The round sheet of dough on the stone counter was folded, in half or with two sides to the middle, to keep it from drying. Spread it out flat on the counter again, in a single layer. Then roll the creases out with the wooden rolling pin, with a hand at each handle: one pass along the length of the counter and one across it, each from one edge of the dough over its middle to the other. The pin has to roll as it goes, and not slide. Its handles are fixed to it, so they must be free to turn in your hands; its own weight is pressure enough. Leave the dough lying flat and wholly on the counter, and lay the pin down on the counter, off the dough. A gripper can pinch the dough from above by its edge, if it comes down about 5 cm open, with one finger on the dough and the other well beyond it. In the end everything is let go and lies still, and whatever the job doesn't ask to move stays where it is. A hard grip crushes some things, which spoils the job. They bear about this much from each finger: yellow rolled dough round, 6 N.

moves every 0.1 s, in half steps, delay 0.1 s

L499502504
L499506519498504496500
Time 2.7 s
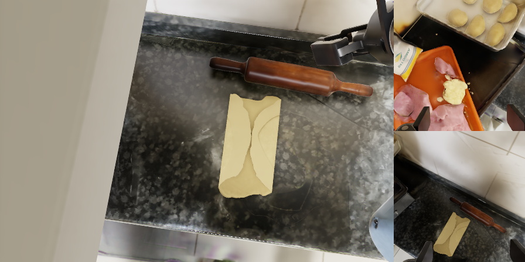C572 R553682343482588545592499539088 L411683279481587545591498542088

L498516540497508493500
L499528570494512488500
L505544604490516486500
L517564639485520482500
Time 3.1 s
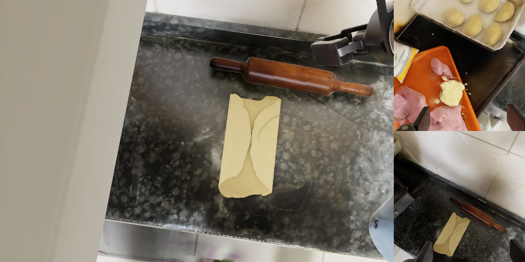C572 R553682343482588545592499539088 L411685283485588544592496540088

L538588676482526480500
L565614710478528479500
L560596669482524485500
L592618689479526488500
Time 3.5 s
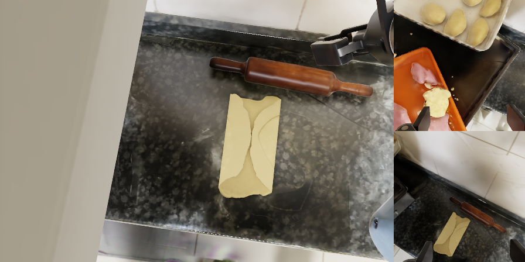C572 R553682343482588545592499539088 L415696305498592538595490530088

L630644704475528490500
L615620664480522493500
L661652682477526494500
L628618631483518496500
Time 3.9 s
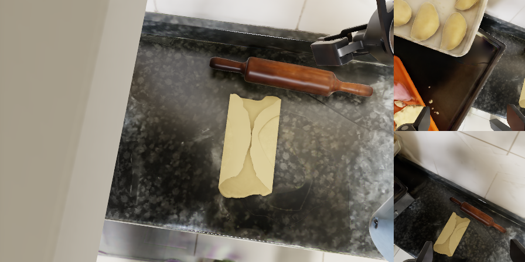C572 R553682343482588545592499539088 L427709324505595531597488522088

L678654647480522498500
L641620609484516498500
L698660622480522501500
L658626589484516501500
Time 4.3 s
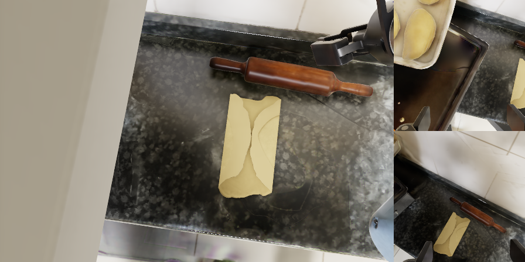C572 R553682343482588545592499539088 L447727343509597521598488514088

L717668594480522503500
L671632566486516502500
L726672564484520506500
L677634544488516506500
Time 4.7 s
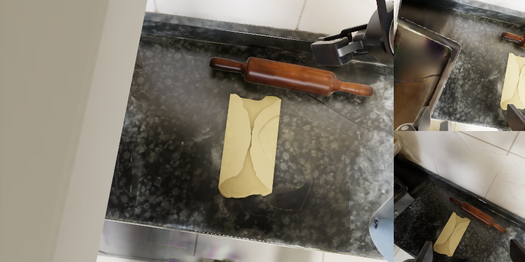C572 R553682343482588545592499539088 L470745353509599514599490507088

L726670534484520508500
L673632522488516506500
L715664507487518508500
L664626500491514506500
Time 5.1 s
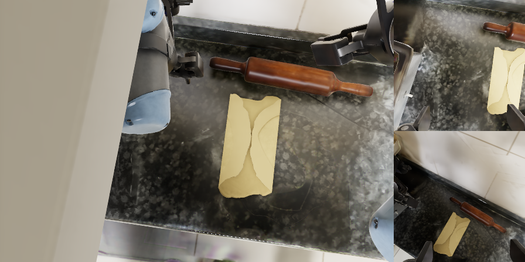C572 R553682343482588545592499539088 L494763357507599507600493500088

L697652484490516510500
L708664468490518510500
L668632469493514510500
L667634461493514510500
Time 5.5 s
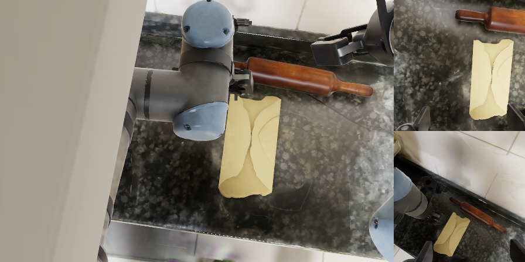C572 R553682343482588545592499539088 L517781355504600503600496493088

L645618458494512508500
L617596462495510507500
L581568472497508505500
L549542483
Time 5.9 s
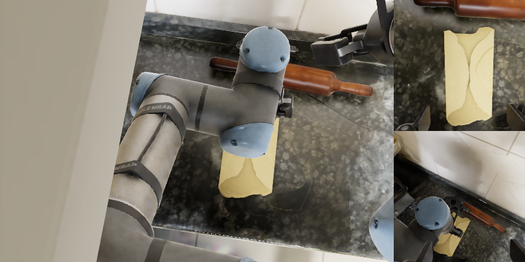C572 R553682343482588545592499539088 L533794351501600500599499488088

L526522491
L512512496
L506506499
hold
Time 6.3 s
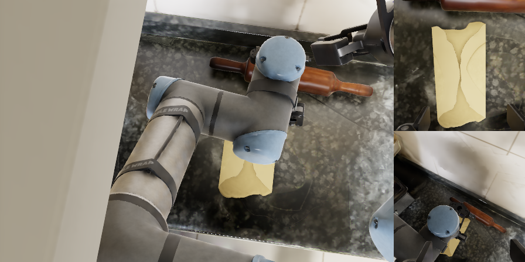C572 R553682343482588545592499539088 L536797350500600500599500487088

hold
hold
hold
hold
L499510502500500500486
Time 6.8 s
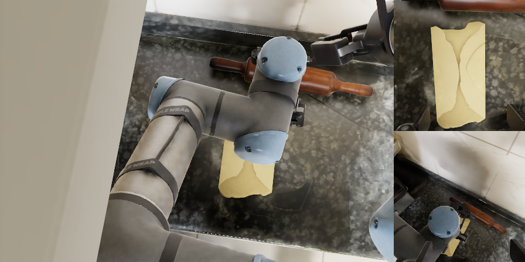C572 R553682343482588545592499539088 L537797350500600500599500487088

L499522502500498500486
L499534502500498500486
L498538503
L499542502
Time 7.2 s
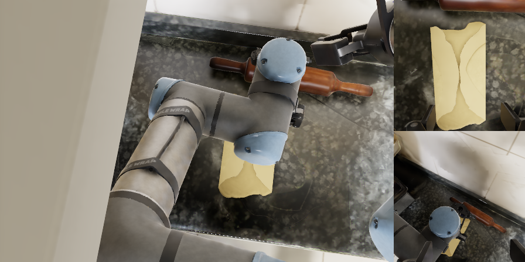C572 R553682343482588545592499539088 L537800350500600500599500487074

L497546500
L496548502
L496546502
L496546502
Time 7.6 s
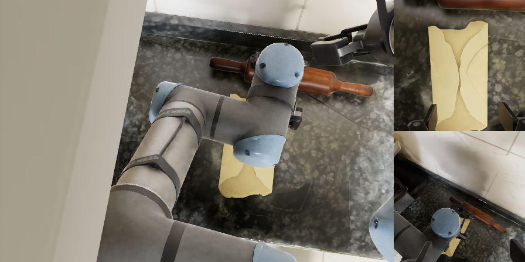C572 R553682343482588545592499539088 L537805350500600500599500488074

L497548500
L497548500
L497546500
L497544500500498500476
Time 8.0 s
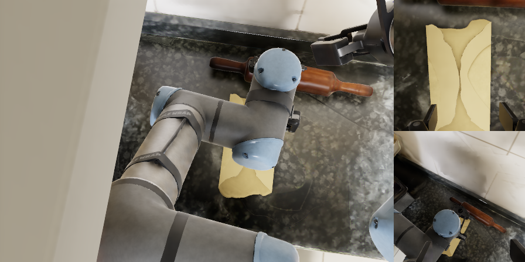C572 R553682343482588545592499539088 L537811351500600500599500488074

L497540500500498500476
L497536500500498500476
L497534500
L497530500500500500489
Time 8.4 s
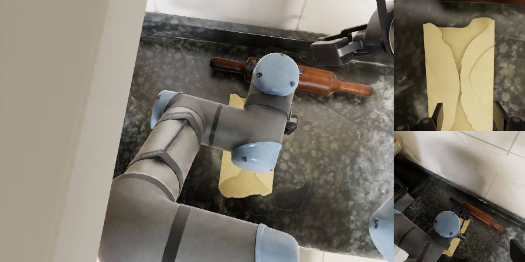C572 R553682343482588545592499539088 L536815351500600500599500488055

L497528500
L497522500
L497520500
L496518502
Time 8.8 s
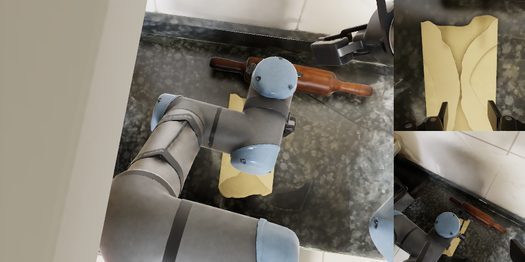C572 R553682343482588545592499539088 L536818351500600500599500488050

L496516502
L498516503
L499514502
L499514502
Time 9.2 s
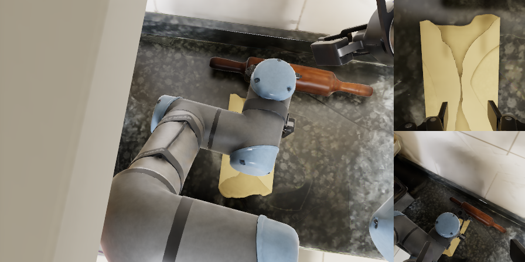C572 R553682343482588545592499539088 L536820351500600500599500488050

L499512502
L499510502
L497510500
L497508500
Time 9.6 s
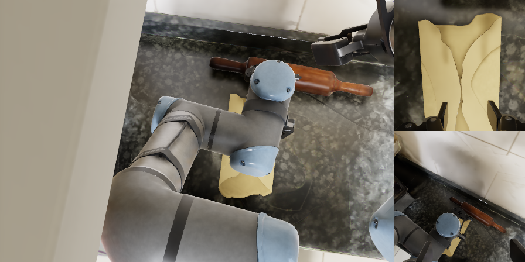C572 R553682343482588545592499539088 L536822351500600500599500488050

L497508500
L497508500
L498508499
L500508500
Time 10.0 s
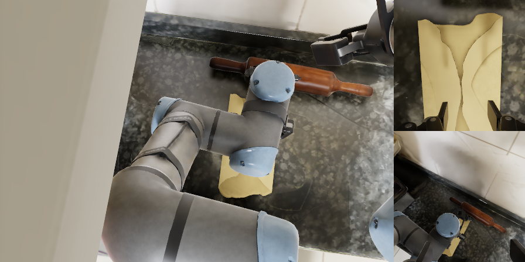C572 R553682343482588545592499539088 L536823351500600500599500488050

L499508502
L499510502
L499510502
L499508502
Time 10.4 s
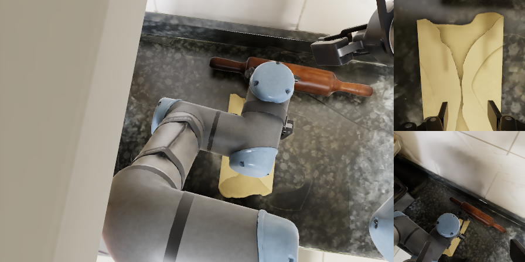C572 R553682343482588545592499539088 L536824351500600500599500488050

L498506499
hold
hold
hold
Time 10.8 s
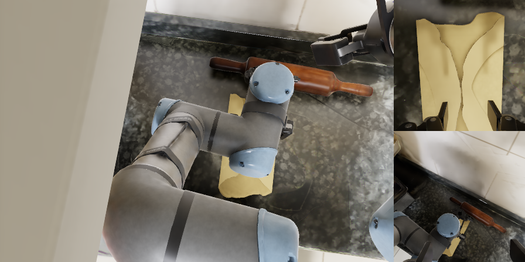C572 R553682343482588545592499539088 L536825352500600500599500488050

hold
L498506496500498500478
L499510494500498500478
L500512493500500500478
L500514493
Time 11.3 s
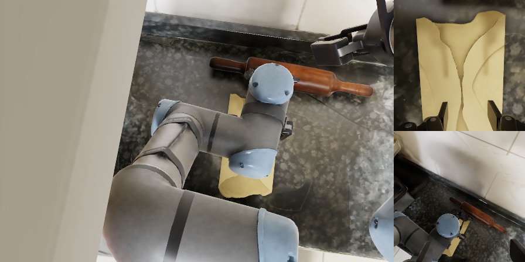C572 R553682343482588545592499539088 L536825351500600500599500489043

L500514493500500500491
L500514493
L500512493
L500512493
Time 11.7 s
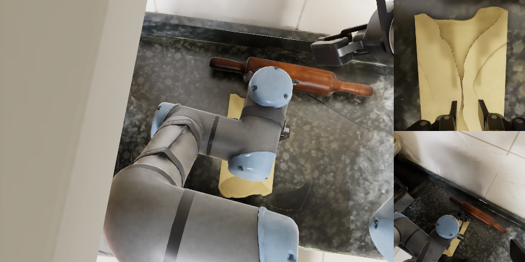C572 R553682343482588545592499539088 L536827350500600500599500489028

L502510494
L502510494
L502508494
L502508497
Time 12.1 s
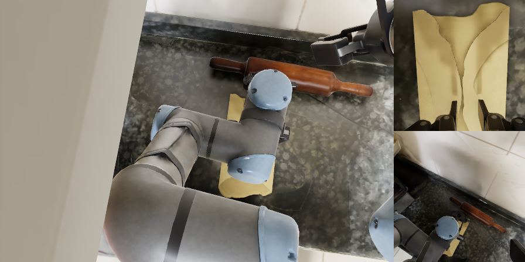C572 R553682343482588545592499539088 L536828350500600500599500489028

L502508497
L501508498
L501508498
L501508498
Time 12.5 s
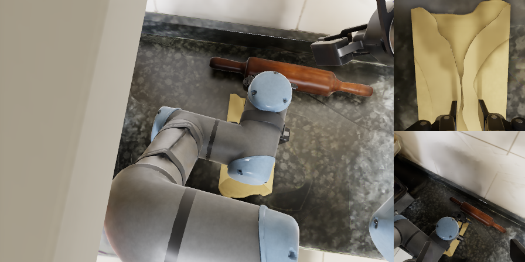C572 R553682343482588545592499539088 L536829349500600500599500489028

L501508498
L501508498
L502508501
L502506501
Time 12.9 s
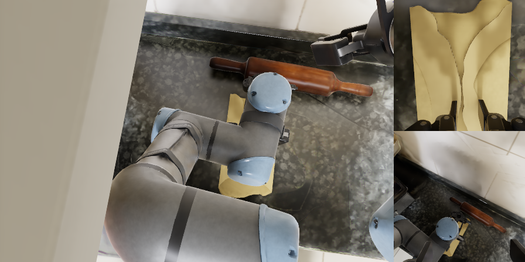C572 R553682343482588545592499539088 L536830349500600500599500489028

L502506501
hold
hold
hold
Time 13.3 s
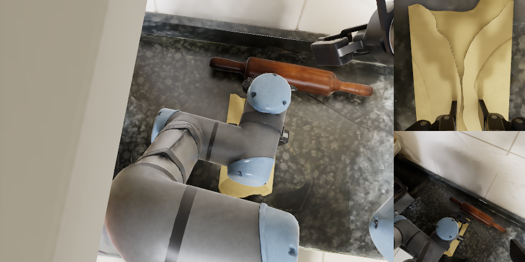C572 R553682343482588545592499539088 L536831349500600500599500489028

hold
hold
hold
hold
hold
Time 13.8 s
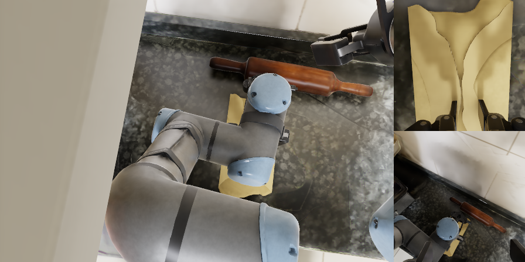C572 R553682343482588545592499539088 L536831349500600500599500489028

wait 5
L502498501
L502498501500500500482
L502498501500500500482
L502498501500500500482
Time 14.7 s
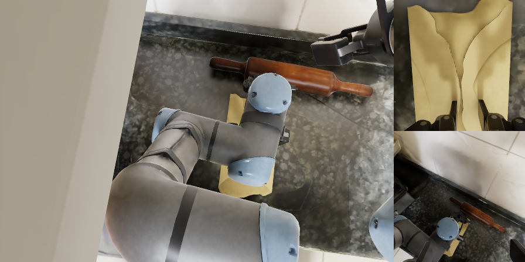C572 R553682343482588545592499539088 L536831349500600500599500489028

L500500500
L500500500500500500495
hold
hold
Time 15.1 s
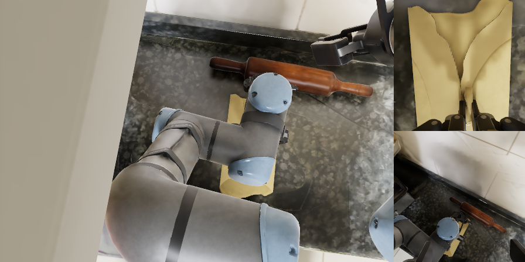C572 R553682343482588545592499539088 L536831349500600500599500489010

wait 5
L501492498
L503484500
L506476499
L508468499
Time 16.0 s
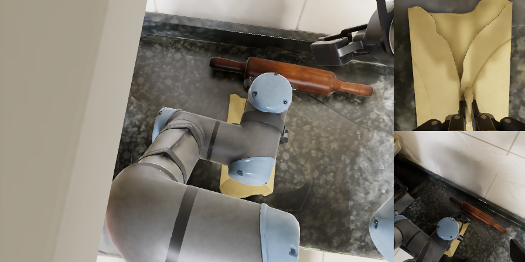C572 R553682343482588545592499539088 L536830349500600500599500489010

L511464498
L511462498
L516462499
L518460498
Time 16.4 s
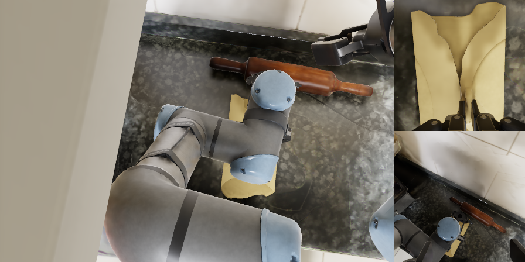C572 R553682343482588545592499539088 L537826349500600500599500489010

L516470499
L512478501
L507486500
L504490501
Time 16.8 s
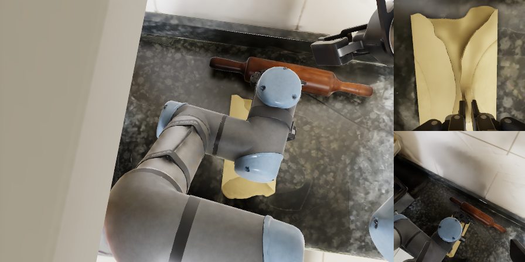C572 R553682343482588545592499539088 L539823349500600500599500489010

L502494501
L502496501
hold
hold
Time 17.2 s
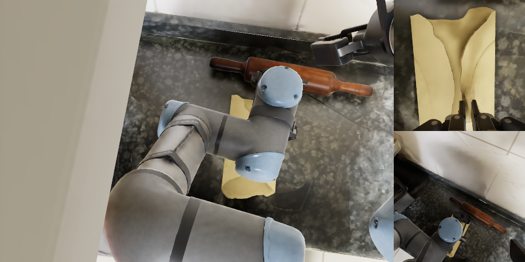C572 R553682343482588545592499539088 L539822349500600500599500489010

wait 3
L503496500
L506492499
L508488499
L511486498
L514486498
L514486498
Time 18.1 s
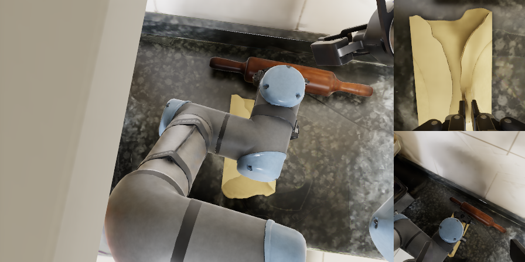C572 R553682343482588545592499539088 L540821349500600500599500489010

L516488499
L517488497
L517488497
L517488497
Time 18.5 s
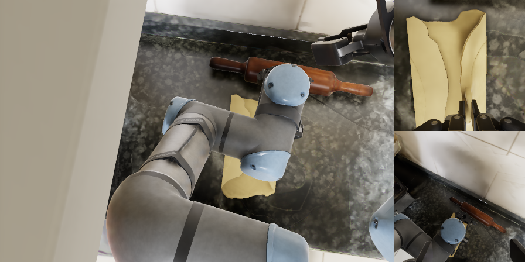C572 R553682343482588545592499539088 L542820349500600500599500489010

L517490497
L517492497
L520492497
L520494497
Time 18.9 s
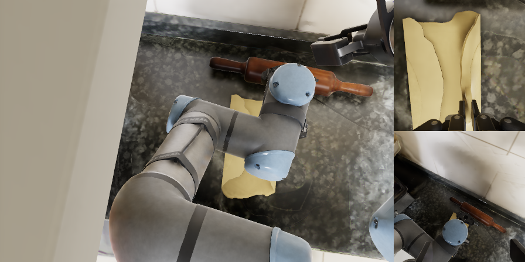C572 R553682343482588545592499539088 L544818348500600500599500489010

L520494497
L520496497
L520496497
L520498497
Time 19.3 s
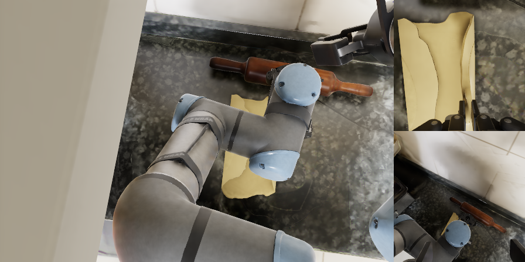C572 R553682343482588545592499539088 L546818348500600500599500489010

L520500497
L520502497
L521504495
L521506495
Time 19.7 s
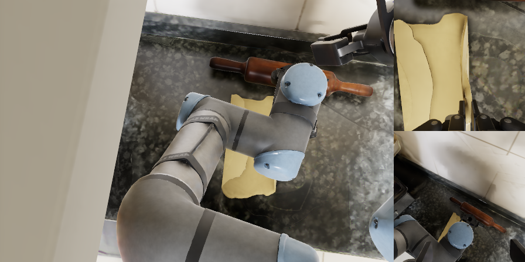C572 R553682343482588545592499539088 L549817348500600501599500489010

L521508495
L521510495
L521510495
L519512494
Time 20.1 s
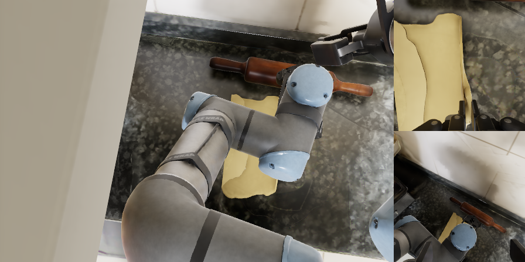C572 R553682343482588545592499539088 L552817348500600501599500489010

L519512494
L519514494
L518514495
L518516495
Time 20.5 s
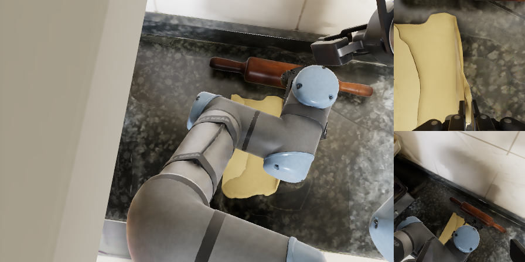C572 R553682343482588545592499539088 L554818348500600501599500489010

L518516495
L516518494
L513514495
L511516495
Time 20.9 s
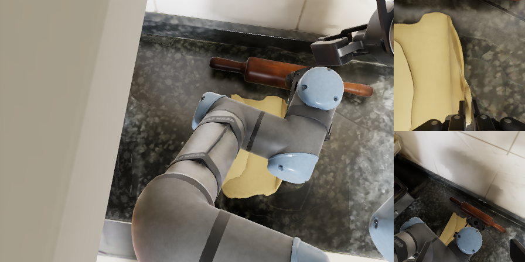C572 R553682343482588545592499539088 L556819347500600501599500489010

L508516496
L508516496
L508516496
L506518495
